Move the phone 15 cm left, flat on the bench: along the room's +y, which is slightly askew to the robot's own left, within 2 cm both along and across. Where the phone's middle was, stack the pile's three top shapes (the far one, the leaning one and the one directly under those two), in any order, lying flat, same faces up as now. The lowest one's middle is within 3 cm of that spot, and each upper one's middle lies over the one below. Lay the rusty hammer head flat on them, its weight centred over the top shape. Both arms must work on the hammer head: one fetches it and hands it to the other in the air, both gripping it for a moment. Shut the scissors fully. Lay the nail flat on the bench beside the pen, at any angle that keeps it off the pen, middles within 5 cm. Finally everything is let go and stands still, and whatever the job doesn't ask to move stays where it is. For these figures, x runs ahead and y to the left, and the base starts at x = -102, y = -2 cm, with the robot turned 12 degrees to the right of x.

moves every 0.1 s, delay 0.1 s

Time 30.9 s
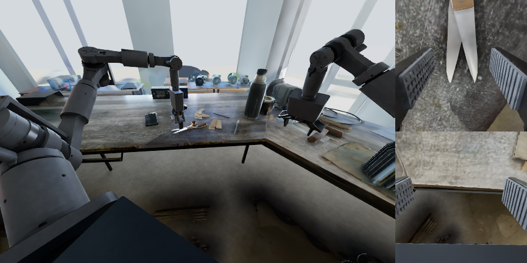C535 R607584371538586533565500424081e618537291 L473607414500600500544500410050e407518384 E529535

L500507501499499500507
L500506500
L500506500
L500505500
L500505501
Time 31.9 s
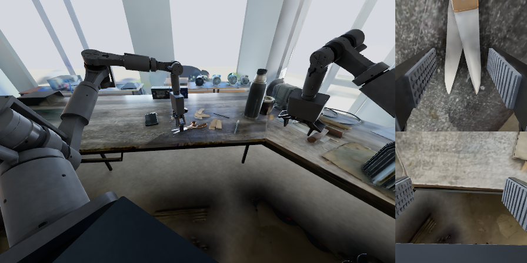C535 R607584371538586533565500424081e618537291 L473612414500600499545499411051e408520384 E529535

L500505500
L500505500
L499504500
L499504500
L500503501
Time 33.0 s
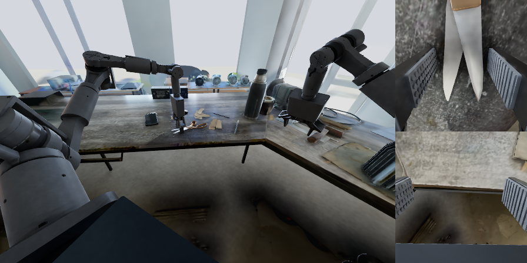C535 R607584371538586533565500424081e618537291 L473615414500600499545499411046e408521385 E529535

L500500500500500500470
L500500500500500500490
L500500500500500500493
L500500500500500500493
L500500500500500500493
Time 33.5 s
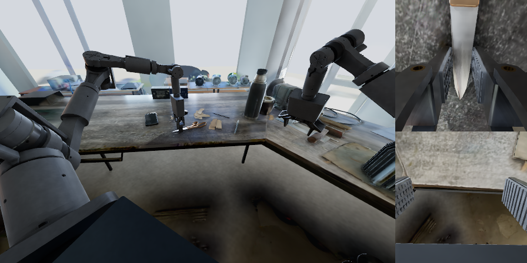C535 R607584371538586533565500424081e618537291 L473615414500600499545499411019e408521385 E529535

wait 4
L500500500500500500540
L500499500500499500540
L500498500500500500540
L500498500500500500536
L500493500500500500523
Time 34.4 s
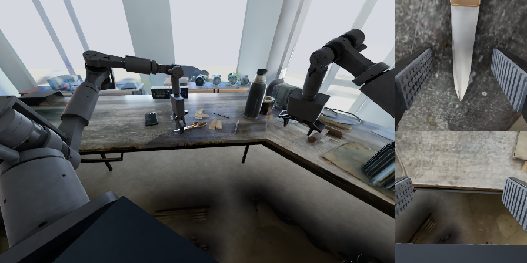C535 R607584371538586533565500424081e618537291 L473615414500600499545499411062e408520385 E529535

L500488500500500500514
L501488500
L501488500
L500487500
L500489500
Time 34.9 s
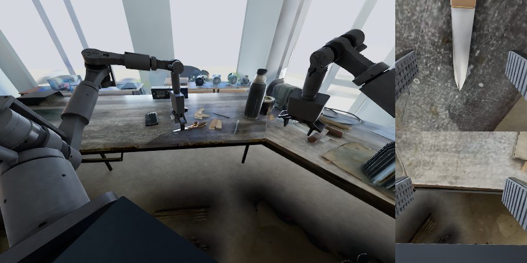C535 R607584371538586533565500424081e618537291 L473610414500600499545499411080e408519384 E529535

L501494501
L501498501
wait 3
B506499498
B510498497
B515497495
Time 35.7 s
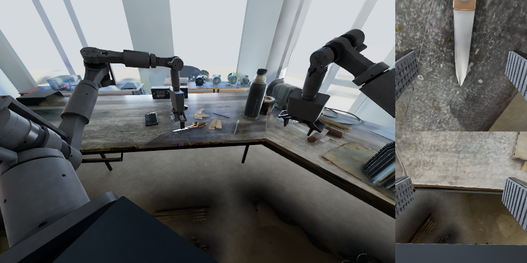C535 R607584371538586533565500424081e618537291 L473607414500600499545499411080e409518385 E529535

B518497494
B518497494
B518497494
B518497494
B518497494
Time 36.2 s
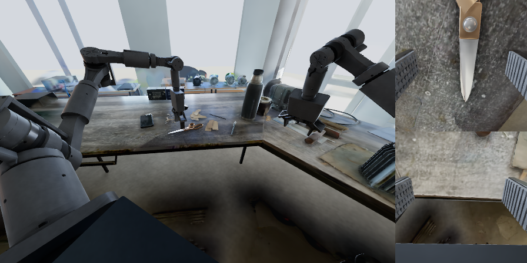C535 R607582372538586533566500425081e620535293 L473605414500600499547499412080e409516383 E529535

B518498494
B518498494
B518498494
B518497494
B518497494
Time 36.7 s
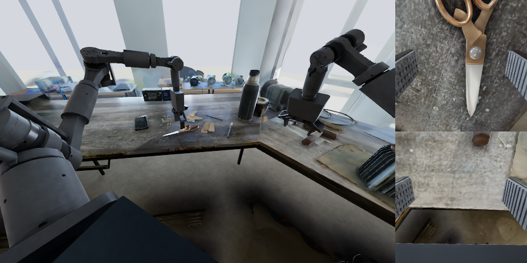C535 R608583370538586533565500424081e619536290 L474606414500600499545499411080e409517384 E529535

B518497494
B518497494
B518497494
B518497494
B518497494
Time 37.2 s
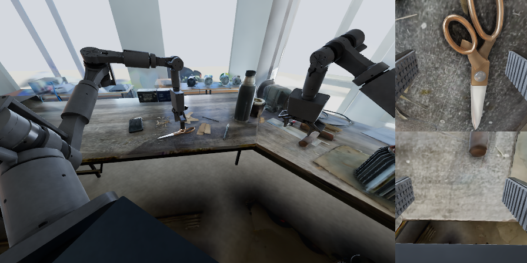C535 R610581370539586532564500423081e620534290 L477604415500600499544499410080e411515386 E529535

B518498494
B518498494
B518498494
B518497494
B518497494
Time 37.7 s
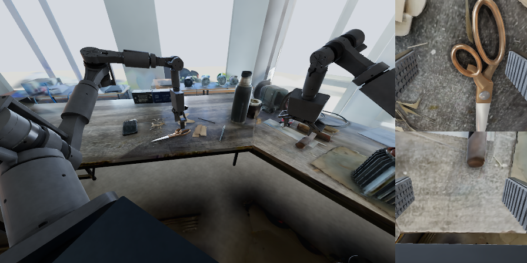C535 R610578371538586533565500424081e621531291 L476601415500600499545499411080e411512385 E529535

B518497494
B518497493
B518497494
B518497494
B518497494
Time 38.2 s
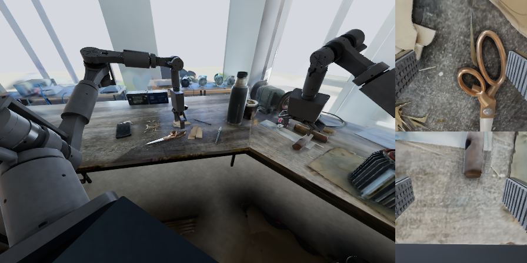C535 R606587369538586533565500424081e618540289 L473610413500600499546499411080e408520382 E529535

B518497494
B518498494
B518498494
B518498494
B518497494
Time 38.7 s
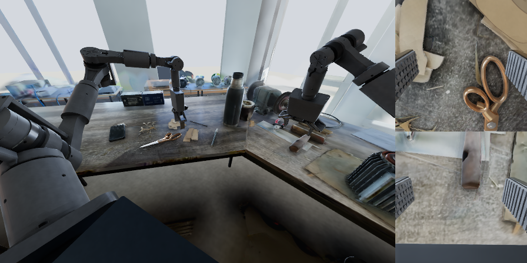C535 R609584371538586533565500424081e620536291 L475607414500600499546499411080e410517384 E529535

B518497494
B518497494
B518497494
B518497494
B518497494
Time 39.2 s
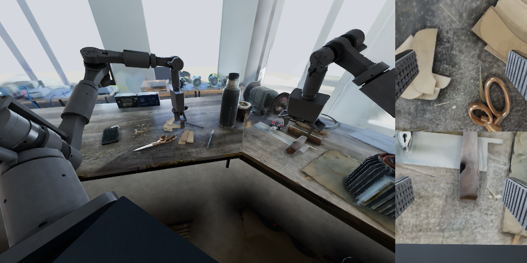C535 R612584368538586533565500424081e623537288 L479607412500600499545499411080e414518382 E529535

B518497494
B518498494
B518498494
B518498493
B514498495
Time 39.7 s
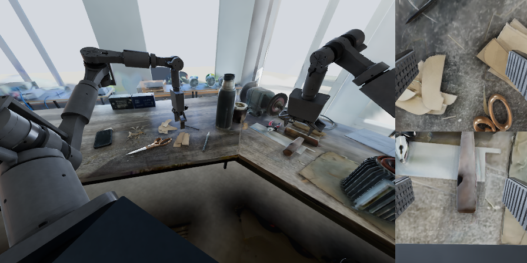C535 R608585370538586533565500424081e619538290 L474608414500600499545499411080e409518383 E529535

B509498497
hold
hold
hold
hold
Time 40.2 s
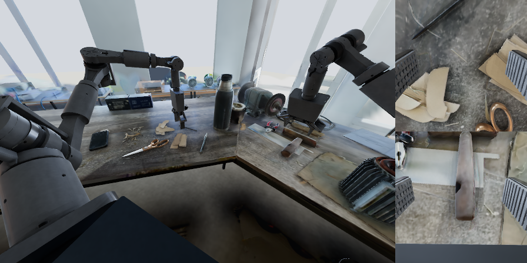C535 R607584369538586533565500424081e618537289 L474607413500600499545499411080e408517382 E529535

hold
L494499501e494500499
L480496504e482500497
L461494507e467500493
L444492508501500500500e452501488
L430490506e440504482
L419491501e434507475
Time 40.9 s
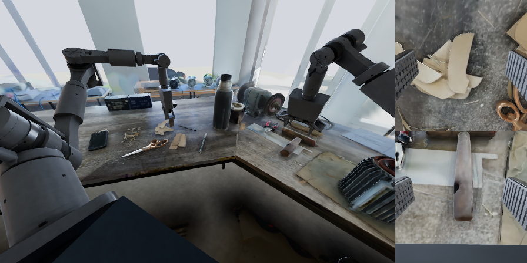C535 R607584369538586533565500424081e618537289 L455604415500600500544500410080e393518378 E529535

L412494495e430509467
L410496487e430512459
L412499480e434515453
L417501474e440517449
L425504469e448518448
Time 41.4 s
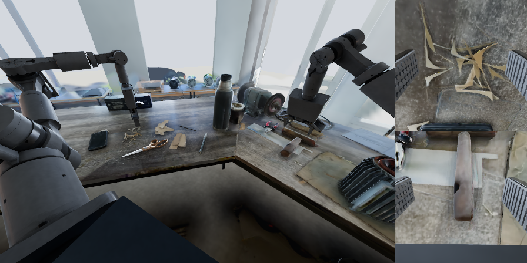C535 R607584369538586533565500424081e618537289 L410601409500600500544500410080e360524360 E529535

L438505468e458518451
L451505471e468516457
L464504477e479512467
L480503486e488507480
L493501495e496503493
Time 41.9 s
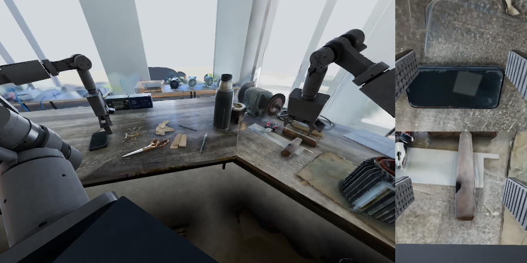C535 R607584369538586533565500424081e618537289 L383604395500600500545500411080e341531338 E529535

hold
hold
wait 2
L501511500e500497499
L502532500e500492497
L500537496e500491497
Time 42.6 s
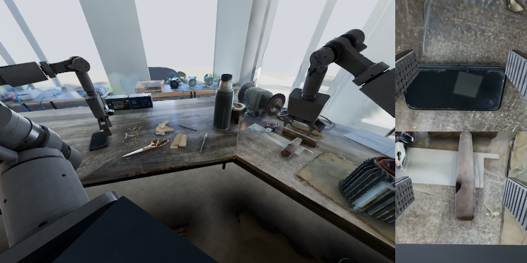C535 R607584369538586533565500424081e618537289 L383607395501600501545501411080e340531336 E529535

L497520495e500495498
L498505498
hold
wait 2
L500503500
L500506500
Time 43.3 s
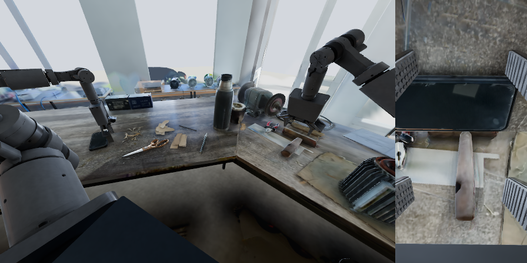C535 R607584369538586533565500424081e618537289 L383615394500600500545500411080e340529336 E529535

L500508500
L500508500
L495504496499502500500
L490501492499505500500
L491500494500504500500
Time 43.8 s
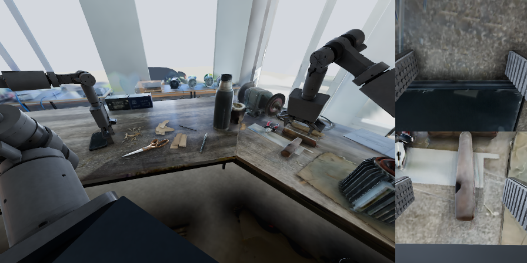C535 R607584369538586533565500424081e618537289 L382618393500600500542500409080e340529335 E529535

L490500494500505500500
L489500492500507500500
L491500493500505500500e496494489
L491500494500506500500e497493489
L487501492500508500500
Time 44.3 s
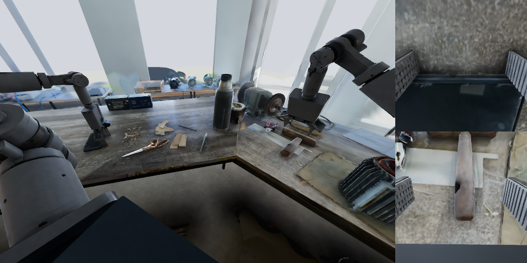C535 R607584369538586533565500424081e618537289 L377618390500600500532500405080e338529329 E529535

L489500494500506500500
L489500495500506500500
L488500494500508500500
L490500495500506500500
L490500496500506500500
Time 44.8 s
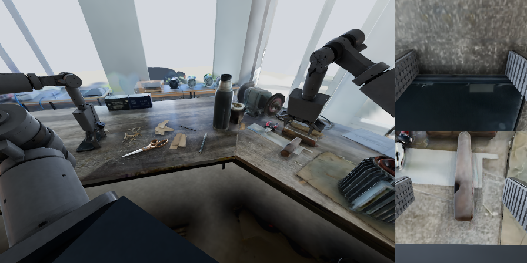C535 R607584369538586533565500424081e618537289 L371618387501600500519500402080e336529324 E529535

L488500495500508500500
L489500496500506500500
L489500497500505500500e499495492
L487500496500507500500e499494491
L488500496500505500500
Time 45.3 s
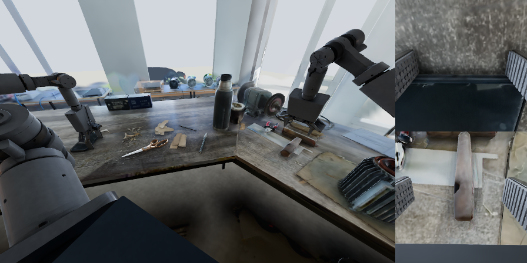C535 R607584369538586533565500424081e618537289 L366618385501600500506500400080e334528320 E529535

L488500497500505500500
L487500497500507500500
L489500498500505500500
L489500498500505500500
L487500498500507500500
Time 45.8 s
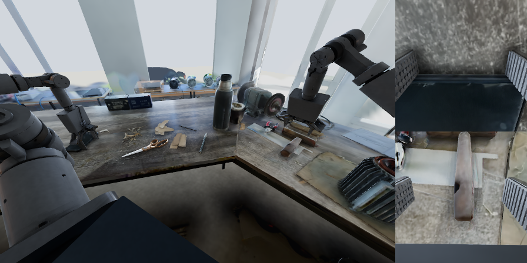C535 R607584369538586533565500424081e618537289 L360618384501600500495500400080e333528316 E529535

L488500499500505500500
L488501500500504500500
L487501500500506500500
L489500499500505500500
L489500500500504500500
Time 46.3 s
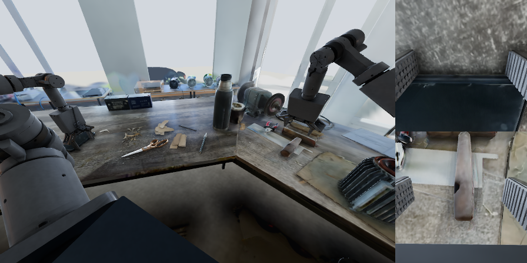C535 R607584369538586533565500424081e618537289 L353618383501600500484500401080e333529314 E529535

L487500501500505500500
L489500500500505500500
L489500500500505500500
L487500501500505500500
L489500502500504500500
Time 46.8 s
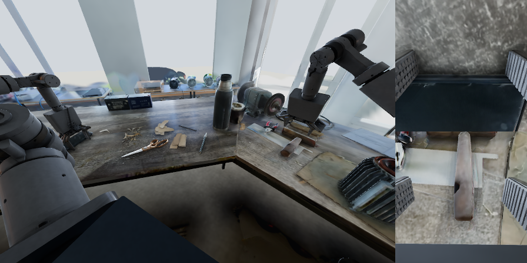C535 R607584369538586533565500424081e618537289 L347618383501600500474500403080e333530313 E529535

L489500502500504500500
L487500502500505500500
L489500502500504500500
L496494501
L501488499
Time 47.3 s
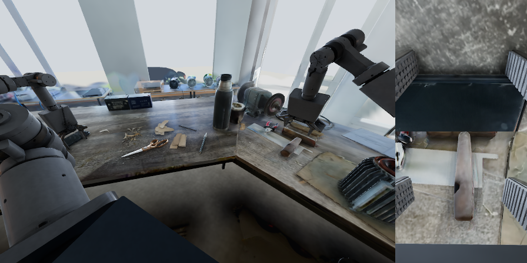C535 R607584369538586533565500424081e618537289 L341617384500600500467500406080e332530313 E529535

L502489500
L498490501500495500500
L496488502500491500500
L496490502500493500500
L495491502500492500500
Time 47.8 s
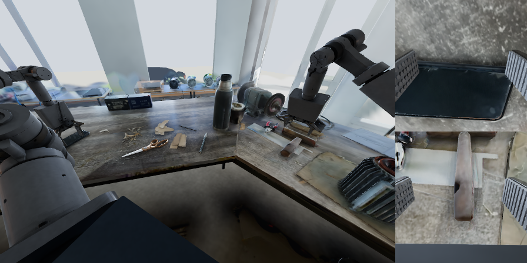C535 R607584369538586533565500424081e618537289 L340612384501600500474500403080e333529313 E529535

L494489502500489500500
L495490502501492500500
L495490502501492500500
L494489502500489500500
L495491502500492500500
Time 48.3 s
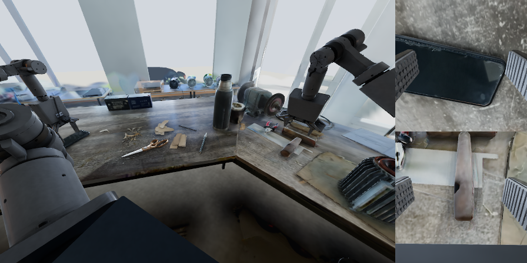C535 R607584369538586533565500424081e618537289 L338606385501600500491500400080e333528313 E529535

L495491502500492500500
L494489502500489500500
L495490502500492500500
L498495501500473500500
L500499500500452500500
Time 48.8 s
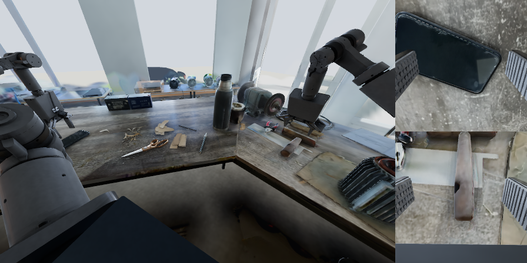C535 R607584369538586533565500424081e618537289 L335602386501600500514500401080e333526314 E529535

L499500499500448500500
L499500500499448500500
L500500500499471500500
L500500500500495501500
hold
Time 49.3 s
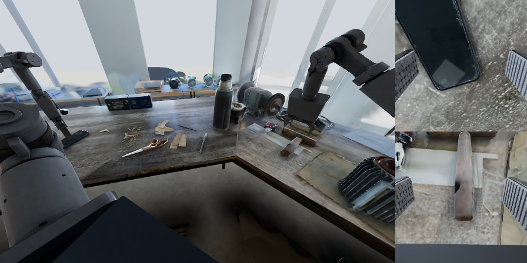C535 R607584369538586533565500424081e618537289 L335601386500600500577499437080e334523315 E529535

hold
hold
hold
L502501502500499499500e500501503
L511503511500498499500e502501512
L522506522499496499500e506502525
